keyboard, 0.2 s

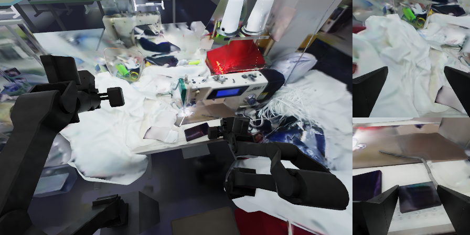R 245 605 374, -6 62 78, 100 0 7, 56. L -276 348 342, -13 66 74, 99 0 17, 86. Camera 624, 0 81 59, 100 0 0

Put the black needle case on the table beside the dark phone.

R> f3 x6
